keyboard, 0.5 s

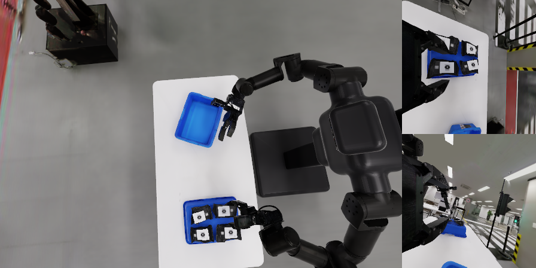R 118 1029 210, -30 -14 -94, -34 94 -3, 91. L 139 1085 -159, -57 82 -6, -10 0 100, 81. Camera 1282, 0 97 23, 100 0 0

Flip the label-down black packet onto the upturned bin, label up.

esc
